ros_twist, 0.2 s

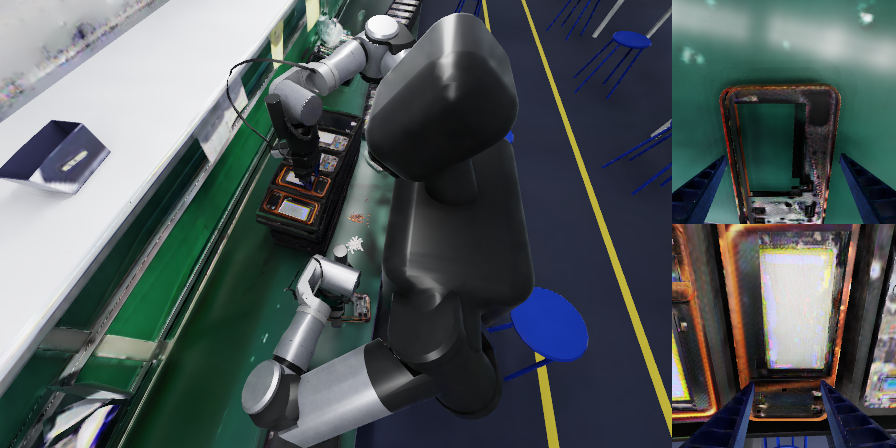R 323 -228 247, 0 -2 -100, -9 -100 2, 56. L 171 80 23, 0 0 -100, 21 -98 0, 96. Camera 127 285 884, 12 -50 -86, -97 -23 0

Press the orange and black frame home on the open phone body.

right_twist: {linear: {x: -0.001, y: 0.000, z: -0.017}, angular: {x: 0.00, y: 0.00, z: 0.00}}
right_gripper: {position: 0.055}
left_twist: {linear: {x: 0.000, y: 0.000, z: 0.000}, angular: {x: 0.00, y: 0.00, z: 0.00}}
left_gripper: {position: 0.097}
